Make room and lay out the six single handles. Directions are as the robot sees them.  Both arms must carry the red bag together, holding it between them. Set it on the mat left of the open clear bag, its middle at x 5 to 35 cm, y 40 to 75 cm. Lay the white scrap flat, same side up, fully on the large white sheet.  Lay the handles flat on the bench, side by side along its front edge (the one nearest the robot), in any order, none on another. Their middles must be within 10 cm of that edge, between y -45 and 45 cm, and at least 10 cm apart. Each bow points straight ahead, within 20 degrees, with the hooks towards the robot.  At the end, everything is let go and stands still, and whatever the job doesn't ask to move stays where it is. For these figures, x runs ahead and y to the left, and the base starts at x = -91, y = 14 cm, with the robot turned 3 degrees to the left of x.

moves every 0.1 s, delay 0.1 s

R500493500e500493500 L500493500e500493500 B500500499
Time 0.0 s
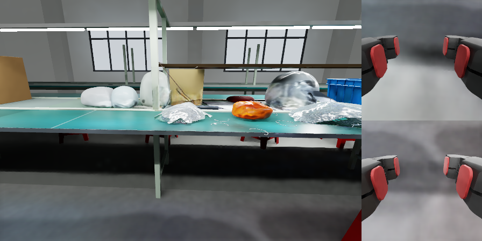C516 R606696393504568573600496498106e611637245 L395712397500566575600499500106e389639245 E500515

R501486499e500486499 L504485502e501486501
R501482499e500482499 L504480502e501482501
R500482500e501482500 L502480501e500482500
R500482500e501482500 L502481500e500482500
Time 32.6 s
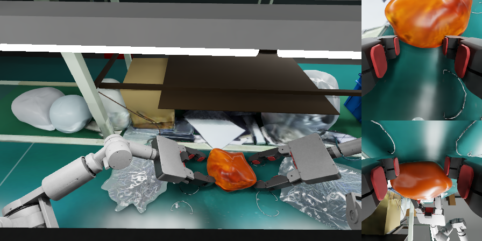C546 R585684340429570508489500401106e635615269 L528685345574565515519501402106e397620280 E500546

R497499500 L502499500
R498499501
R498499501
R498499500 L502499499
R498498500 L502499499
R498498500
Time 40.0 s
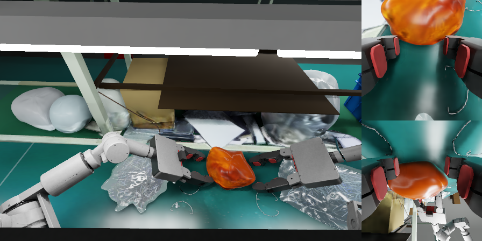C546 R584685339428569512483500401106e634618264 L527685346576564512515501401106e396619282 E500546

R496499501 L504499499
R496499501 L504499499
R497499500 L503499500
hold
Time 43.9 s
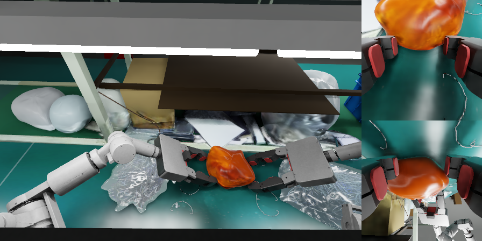C546 R580684339429570512482498402106e631620264 L531685345575565512516500401106e400618283 E500546

R497491500 L502491499
R498490500 L503490499
R498493500 L502493500
R498497500 L502497499
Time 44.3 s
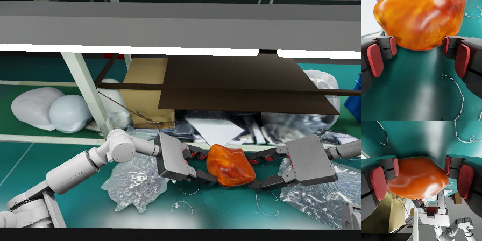C546 R579681339429570512482498402106e631619264 L531682346575565512517499401106e400618283 E500546

R497498500 L502498499
R497498500 L502498499
R498499500 L502498499
R498499500 L502498499
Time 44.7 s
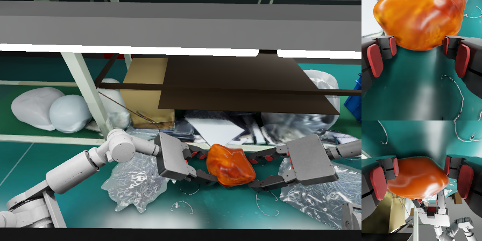C546 R579681339430570512482498402106e631619264 L531682346574566512517499401106e400618283 E500546

R498498500 L502498499
R498498500 L502497499
R498499500 L502498500
R498499500 L502498500
R498498500 L502498499
R498498500 L502498499
R498498500 L502498499
R498495499 L502494499
R498493499 L502491499
R497488500 L502488499
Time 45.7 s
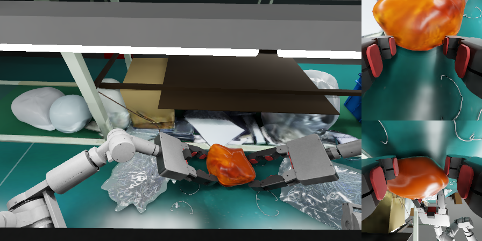C546 R579680339429570512482498402106e632619265 L531681345574566512517499401106e400617283 E500546

R497485500 L503485499
R498481500 L503481500
R498479500 L502478499
R498476500 L502475499
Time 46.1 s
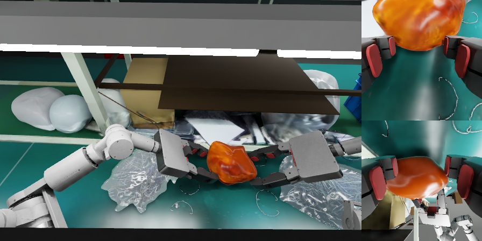C546 R579673339430570512481498402106e632618266 L531675345574566512517499401106e400616285 E500546

R498475500 L502474499
R498474500 L502473500
R498474500 L502474499
R498476499 L502476499
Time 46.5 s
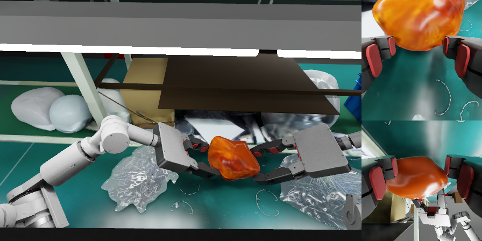C546 R579664339430570512481497402106e633616269 L531665346574566512517499401106e400613288 E500546

R498477499 L502477499
R498486500 L502485499
R498495500 L502493499
R498498500 L502497499
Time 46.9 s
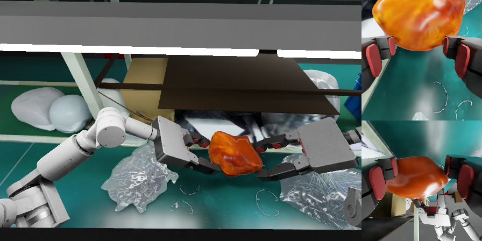C546 R579658339429570512481498402106e633614271 L531659346574566513517500401106e400611290 E500546

R497498500 L503498499
R498499499 L503498499
R498499499 L502498499
R498498500 L502497499
R498498500 L502497499
R498498499 L503497498
R498498499 L503497499
R498499500 L502498499
R498499500 L502497499
R498498500 L502497499
R498498500 L502497499
R498498500 L502497499 B499504500
R498499499 L502498499 B498509500
R498499499 L502498499 B497513500
R498498500 L502497499 B496517500
R498498500 L502497499 B496519500
R498499499 L503497499 B495520500
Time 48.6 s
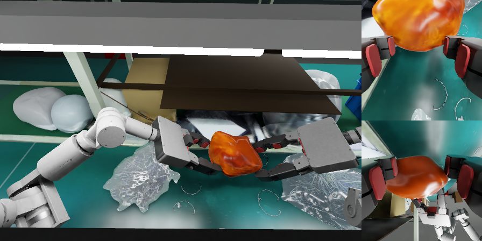C546 R581657342430570513480498402106e635613273 L533658349574566512516499401106e402611294 E500546

R498498500 L503497499 B495520500
R498498500 L502498499 B495520500
R498498500 L502498499 B495520500
R498498500 L502498499 B495519500
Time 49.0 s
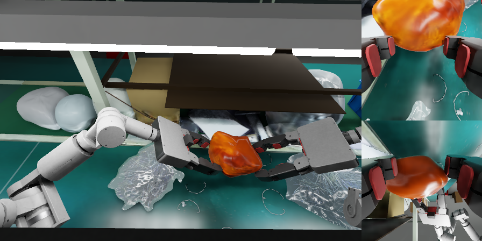C546 R579661342430570512481498402106e633617274 L531662349574566512517499401106e400614293 E500546

R498499499 L502497499 B495519500
R498499500 L502497499 B495519500
R498498500 L502498499 B495519500
R498498500 L502498499 B495520500
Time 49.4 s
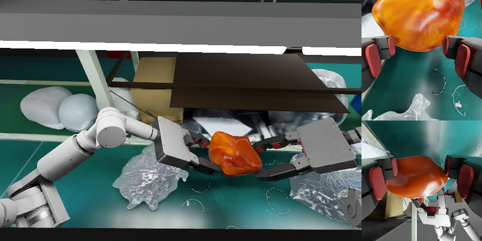C546 R580657343430570512481498402106e635613275 L532658350574566513517499402106e401611294 E500546

R498498500 L502497499 B495520500
R498498500 L502497499 B495520500
R498499500 L502498499 B495520500
R498499499 L502498499 B495520500
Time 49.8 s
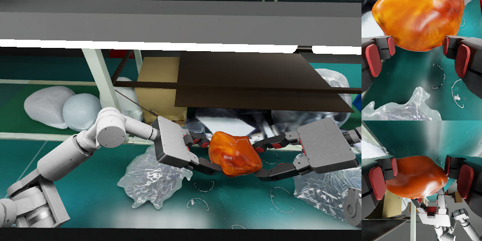C546 R580660344430570512481498402106e635616275 L532661350574566513517499402106e401613294 E500546

R498498499 L502498499 B495519500
R498498500 L502497499 B495519500
R498498500 L502497499 B495519500
R498498500 L502497499 B495520500
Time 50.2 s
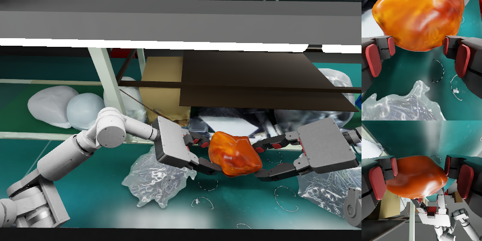C546 R580657343430570512481498402106e634614275 L532658350574566512517499401106e401611294 E500546

R498499499 L502498499 B495520500
R498499499 L502498499 B495520500
R498498500 L502498499 B495520500
R498498500 L502498499 B495520500
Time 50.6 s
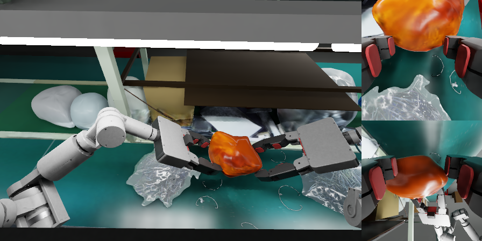C546 R577658342430570512480498402106e632614273 L530659348574566512516499401106e398611293 E500546

R498498500 L502497499 B495520500
R498499500 L502497499 B495520500
R498499499 L502498499 B495519500
R498498500 L502498499 B495519500
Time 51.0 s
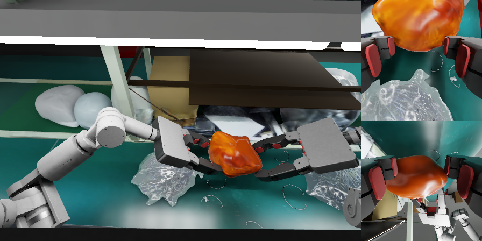C546 R576659347429570512481498402106e631615279 L528660353574566513517499402106e397613297 E500546

R498498500 L503497499 B495519500
R498499499 L502498499 B495519500
R498499500 L502498499 B495520500
R498498500 L502498499 B495520500
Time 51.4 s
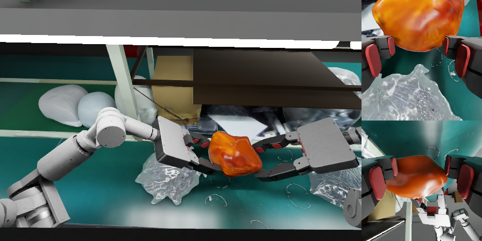C547 R580661341430570512481498402106e634617273 L532662348574566512517499401106e401614293 E500546

R498498500 L502497499 B495520500
R498498500 L502497499 B495520500
R498498499 L502497499 B495520500
R498499499 L502498499 B495519500
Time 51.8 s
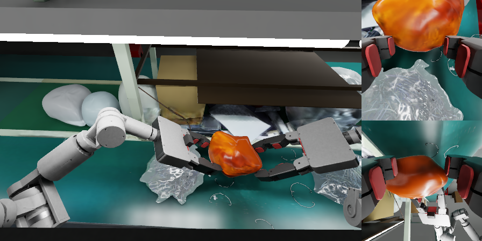C546 R583658340429570511482498402106e639614272 L536658346574566513518499402106e405611289 E500546

R498499500 L502498499 B495519500
R498498500 L502497499 B495519500
R498498500 L502497499 B495520500
R498499500 L502498499 B495520500
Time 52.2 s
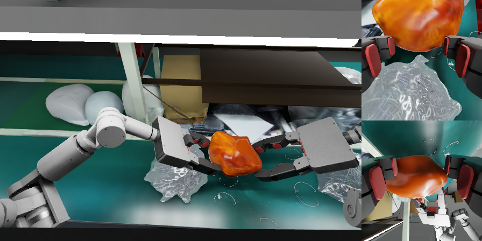C546 R578659342430570513480498402106e632615274 L531660349575566512516499401106e399612295 E500546

R498499500 L502498499 B495520500
R498498500 L502497499 B495520500
R498498499 L503497499 B495520500
R498498499 L502498499 B495520500
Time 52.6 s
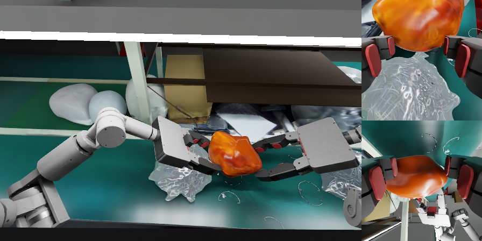C546 R578658345429570511482498402106e633614277 L530659351574566513518499402106e399611294 E500546

R498499500 L502498499 B495519500
R498499500 L502498499 B495519500
R498499499 L502497499 B495519500
R498498500 L502497499 B495519500
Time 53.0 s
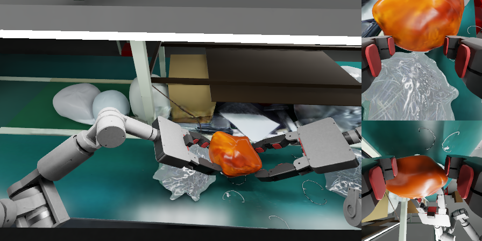C546 R580659344429570511482497402106e635615276 L532660350574566513518499402106e402612293 E500546

R498498500 L502498499 B495520500
R498499500 L503498499 B495520500
R498498500 L502497499 B495520500
R498498500 L502497499 B495520500
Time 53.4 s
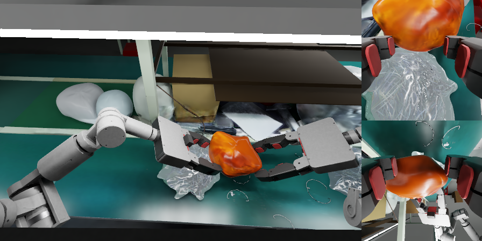C546 R578659344430570512481498402106e633615276 L531660350574566512517499401106e400613295 E500546

R498498500 L502498499 B495520500
R498499499 L502498499 B495519500
R498499499 L502498499 B495519500
R498498500 L502497499 B496515500
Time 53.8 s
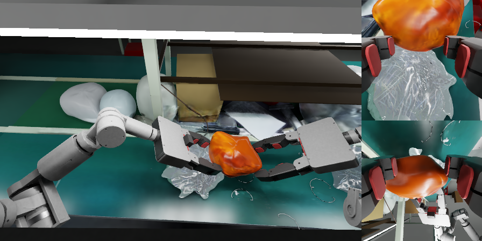C547 R583661340430570512481498402106e637617271 L535662347574566512517499401106e404614291 E500546

R498498500 L502497499 B497510500
R498499500 L502498499 B498506500
R498499500 L502498499
R498498500 L502498499
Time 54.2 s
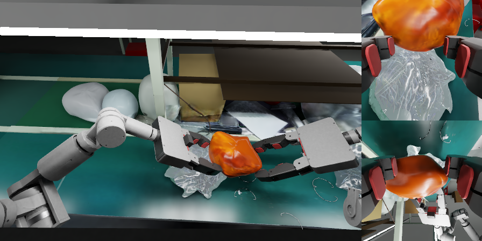C546 R581661344429570511482498402106e636617276 L533662350574566513518499402106e402614293 E500546

R498498500 L502497499
R498498500 L502497499
R492498500 L497498499
R487499500 L491498499
R473499502 L477497501
R462498503501497500500 L465498501501500500500
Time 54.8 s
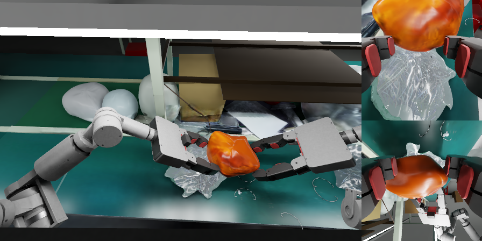C546 R576660344429570511482498402106e633618277 L528661350574566513518499402106e398615292 E500546

R451498503501496500500 L455499501501499500500
R445499503501496500500 L450499502
R443498504502497501500 L447499502501499500500
R443498504502497501500 L447499501
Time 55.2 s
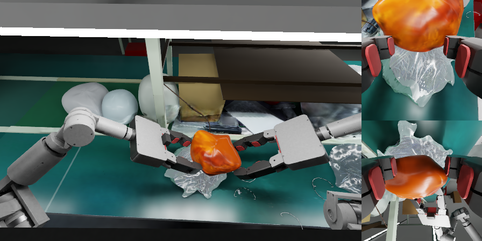C546 R555660346429570509485498401106e623620280 L507661352574566516521500402106e383616288 E500546

R443498504501497500500 L447499501501499499500
R443499503501496500500 L447499502
R443498504501496501500 L447499502501499500500
R443497504502497501500 L447499501
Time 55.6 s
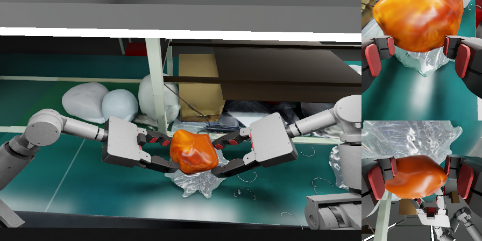C546 R533661348429570507488497401106e610620283 L485661353574565517523500403106e367615281 E500546

R443497504502497500500 L448499501500499500500
R443498503501497500500 L448499501
R443497503501496501500 L447499502501499500500
R443498503501496501500 L447498502501499499500
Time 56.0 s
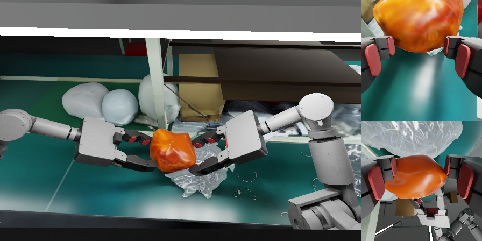C546 R514664346429570506489497401106e601621281 L465663350573566519524501403106e357613270 E500546

R443497504502497500500 L448499501500499499500
R443497503502497500500e483486511 L448498501500499500500
R444497503501497500500e486482514 L448498501501499500500
R444497504501497501500 L448498502501499500500
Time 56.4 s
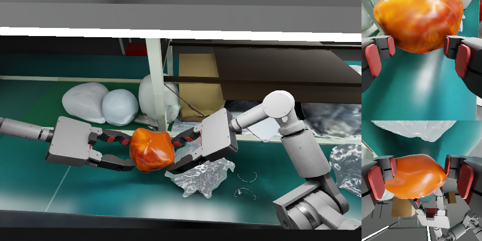C546 R491664348429571504492497400106e591615285 L443663351573565521527500404106e348608263 E500546

R443497504502496501500 L448500502501499500500
R443500503502496501500 L448502501500499499500
R447510503502497501500e479476511 L453513502500499499500
R453522503501497500500e487474513 L459523502
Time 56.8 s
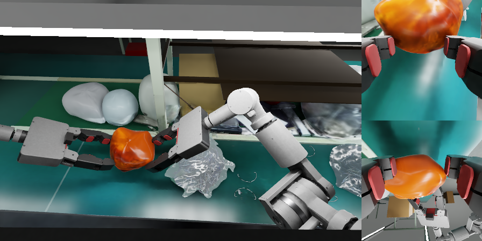C546 R469667349429571502495498400106e582607289 L421666352572565522529500404106e344605259 E500546

R471536502 L477538501e509512498
R486543502 L493548499e515519499
R496543501 L500545499
R497536500 L502537500
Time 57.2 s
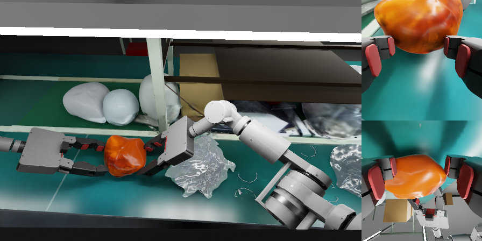C546 R463685350430571501496498400106e579602291 L414684351572565522530499405106e347609260 E500546

R497521500 L503521500
R497508500 L502510499
R498501499 L502503499
R498499499e501503498
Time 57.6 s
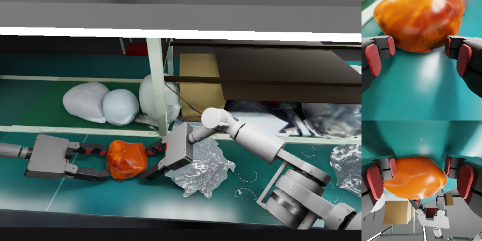C546 R462690351429571502496498400106e578600292 L414690352572565523530500405106e349611260 E500546

R499499499
R498498499 L502499500
R498499499
R499499499 L502499499
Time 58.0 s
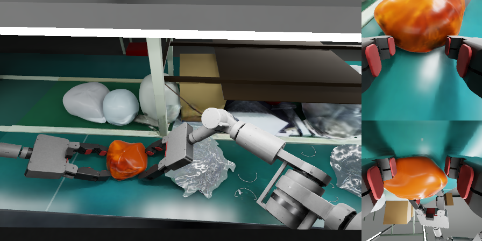C546 R462690351429571502496498400106e578600292 L414690352572565523530500405106e349611261 E500546

R499498499e501504498 L502499499
R498499498 L502499499
R498499499 L502499499
R499499499 L502499499
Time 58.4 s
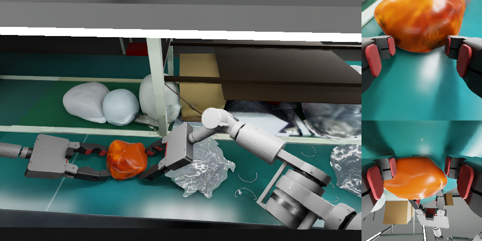C546 R462690351429571502496498400106e578600292 L414690352572565523530500405106e349611261 E500546

R498499499 L502499499
R498499499 L502499499
R498498499e501504498 L502499499
R498498499 L502499499
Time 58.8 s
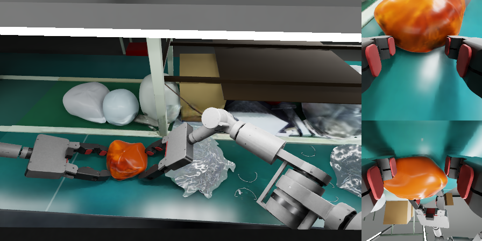C546 R462690351429571502496498400106e578600292 L414690352572565523530500405106e349611261 E500546

L502499499
R498499499e501504498 L502499499
R505493499 L497497499
R511487499 L493496499
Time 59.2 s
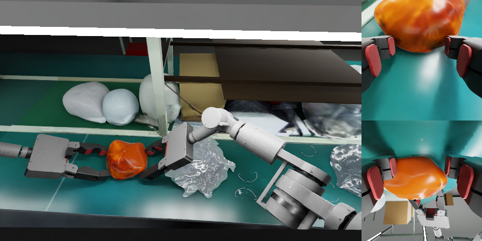C546 R463689350429571501496498400106e581601292 L414689352573565522529500404106e349610261 E500546

R521475498 L487492499
R528467498e542504506 L481489500
R532458498e543498508 L480486499
R532451496 L480484499
